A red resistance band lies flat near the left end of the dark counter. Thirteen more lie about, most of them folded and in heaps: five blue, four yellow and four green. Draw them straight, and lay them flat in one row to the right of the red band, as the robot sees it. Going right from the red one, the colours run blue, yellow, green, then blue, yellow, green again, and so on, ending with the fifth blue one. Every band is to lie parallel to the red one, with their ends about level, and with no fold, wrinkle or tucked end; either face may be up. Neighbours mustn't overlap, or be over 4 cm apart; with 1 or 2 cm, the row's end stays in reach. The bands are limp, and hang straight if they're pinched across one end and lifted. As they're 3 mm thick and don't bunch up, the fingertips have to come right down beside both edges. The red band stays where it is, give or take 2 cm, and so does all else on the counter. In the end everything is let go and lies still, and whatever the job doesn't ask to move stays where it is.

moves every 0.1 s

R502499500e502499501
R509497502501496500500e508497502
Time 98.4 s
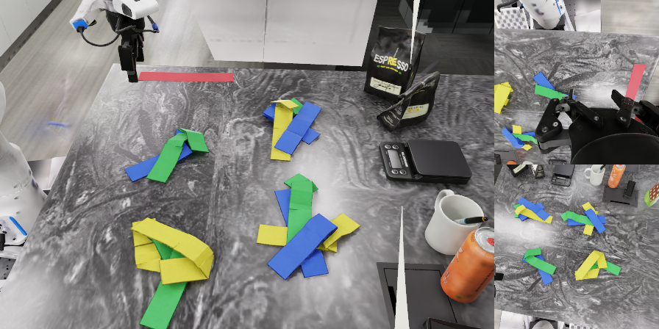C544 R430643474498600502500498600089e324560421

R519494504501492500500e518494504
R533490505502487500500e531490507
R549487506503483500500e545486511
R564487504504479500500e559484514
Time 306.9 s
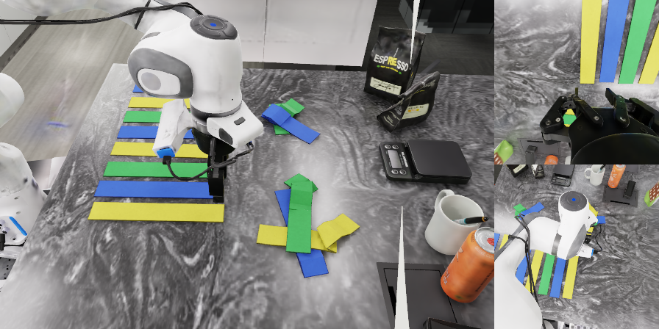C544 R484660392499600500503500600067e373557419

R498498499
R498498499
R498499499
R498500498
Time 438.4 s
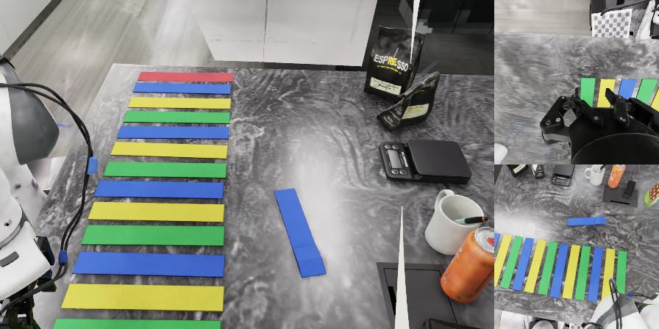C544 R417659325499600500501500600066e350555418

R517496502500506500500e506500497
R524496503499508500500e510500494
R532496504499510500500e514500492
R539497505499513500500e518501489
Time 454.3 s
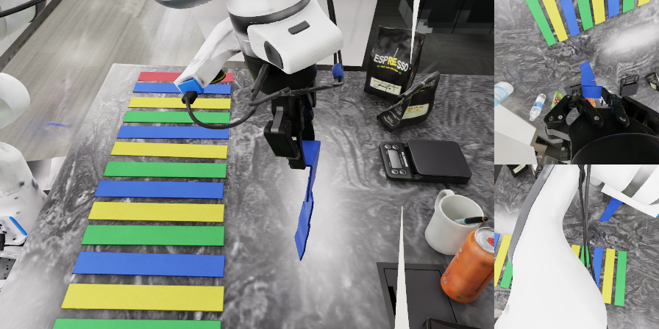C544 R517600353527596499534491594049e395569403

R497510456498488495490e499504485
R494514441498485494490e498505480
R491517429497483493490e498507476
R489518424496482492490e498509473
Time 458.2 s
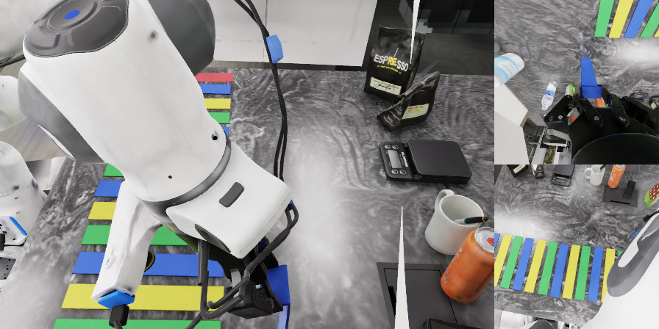C544 R504612309537593501499499600049e392573388

R466527496498501518490
R459525496498502521490
R465517496498502517490
R462509496498502511490
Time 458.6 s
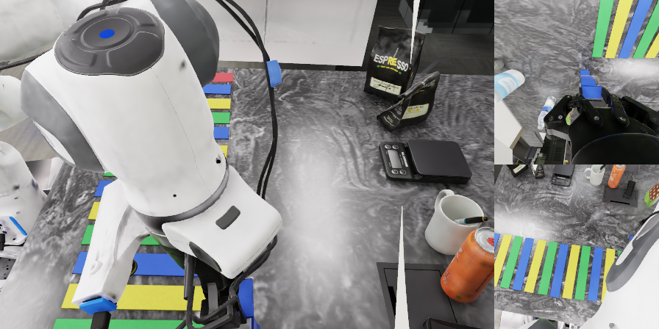C544 R494619309522597502498498600049e392573388

R459503496498502506490
R455500497498502504490
R448501499498501503490
R444502501497500502490
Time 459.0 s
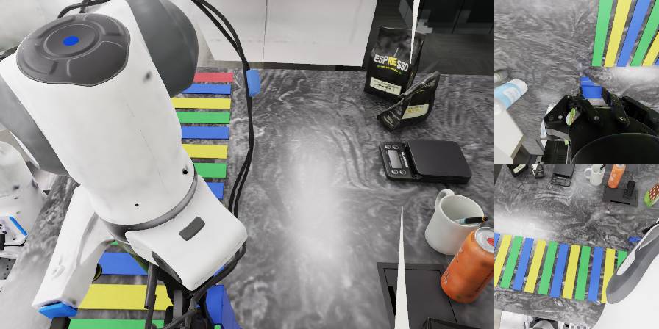C544 R485620308518598502501497600049e389570390

R447505501497499502490
R449514502497499503490
R451522502497499505490
R453529501496499506490
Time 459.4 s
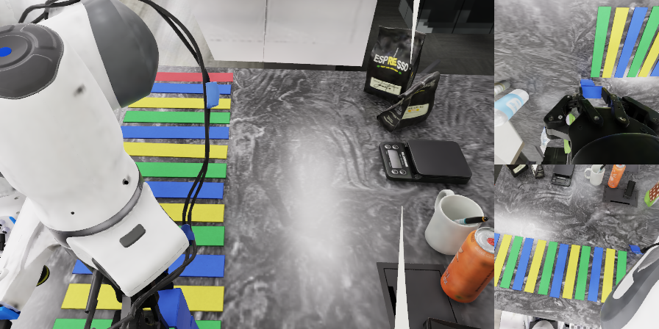C544 R470623308514599503501497600049e381564395

R456534501496499507490
R457535500496499507490
R458536500497499507490
R468525499497499505490
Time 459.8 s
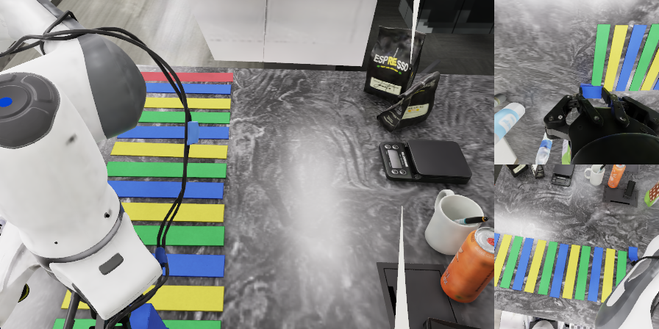C544 R459634309506600503501497600049e377562398

R468524499496499504490
R467525498496498505490
R462530499496498506490
R470523499497498504490
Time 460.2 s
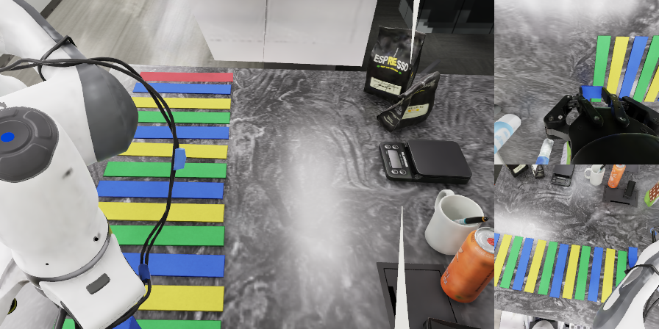C544 R452641309501600503501497600049e375561399

R469524498497499504490
R467526498496499504490
R463530497496499505490
R470523498496498504490
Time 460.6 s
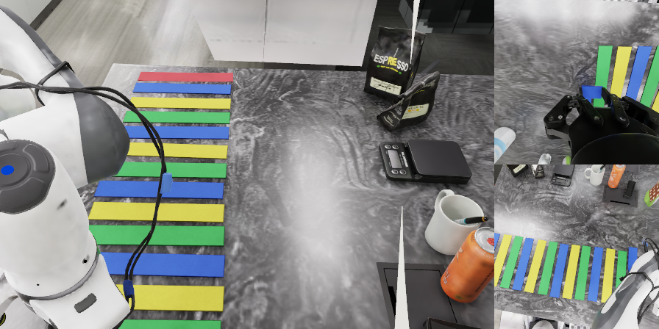C544 R443651309495600503502497600049e374560400

R470524498497498502490
R469525498496498501490
R464530498496498501490
R470523498497498501490
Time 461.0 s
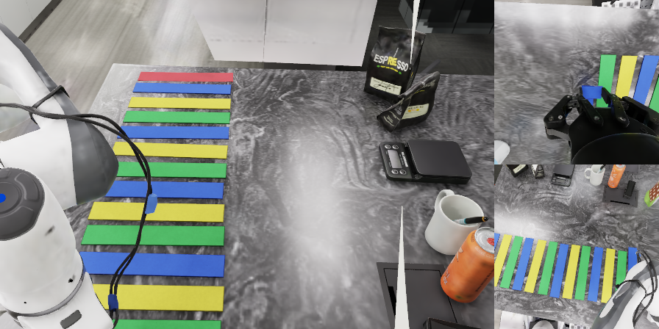C544 R437658309493600503502497600049e372560401

R469524499497498501490
R469526499497498501490
R465530499496498501490
R472523498496498501490
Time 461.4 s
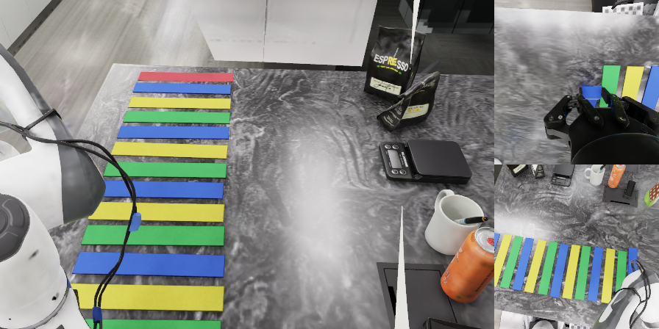C544 R428668309491600503502497600049e371559401

R472524498497498501490
R471526498497498501490
R476521498497498501490
R477516497497498500490
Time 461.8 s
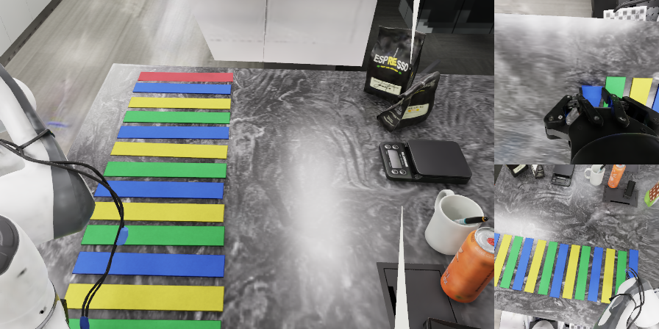C544 R421676310489599503502497600049e370559400

R480510497497498500490
R485504496496498500490
R489501497496498500490
R493499497496498500490
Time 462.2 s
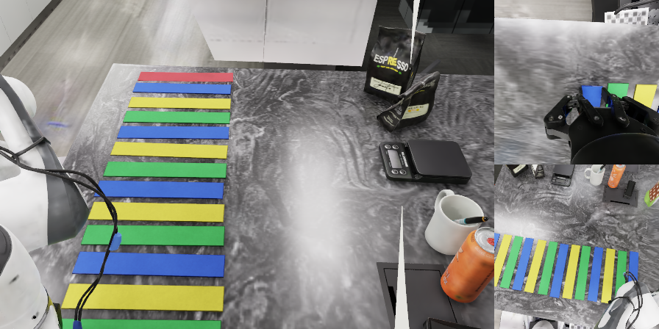C544 R418678309489599503502497600049e370559400

R494497498497498499490
R495497498497498499490
R495497498497498500490
R495498498498498500518
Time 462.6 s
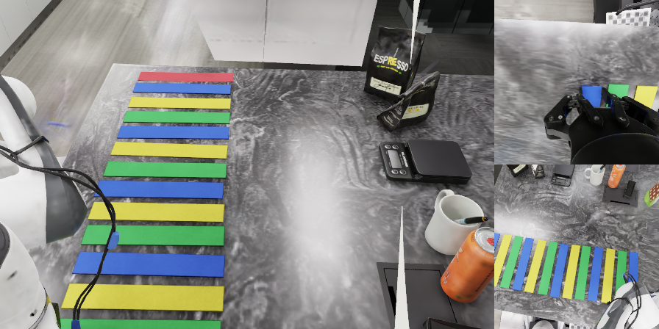C544 R418678309489599501501499600049e369559401

R496498499498499500518
R498499499499500500517
R499499500500500500512
R501499500
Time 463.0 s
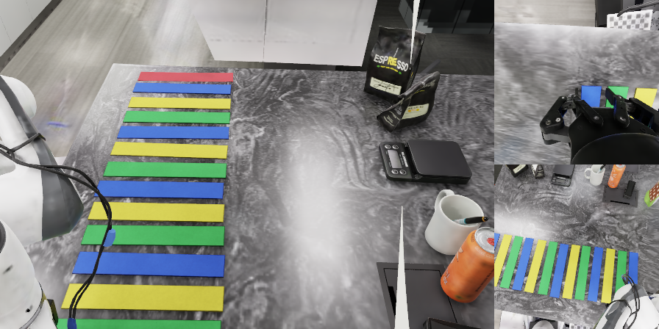C544 R416677309489599500500500600067e368559402

R501498500
R501486500
R501474500
R501451500
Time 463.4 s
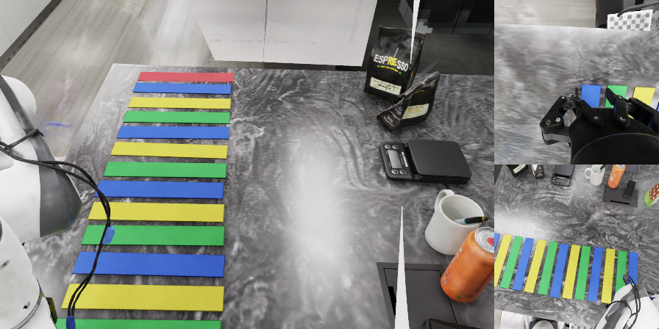C544 R417675309490599499500501600067e367558403

R500433501
R501444501
R501464501
R501485502
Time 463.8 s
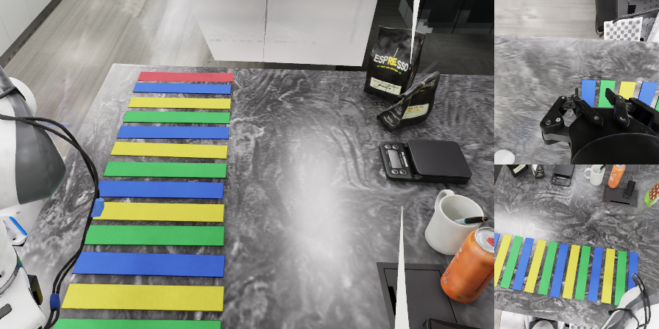C544 R416659308491600498500502600067e362556408

R501498502502500502500
R502502501502500502500
R502502501502500502500
R502502500
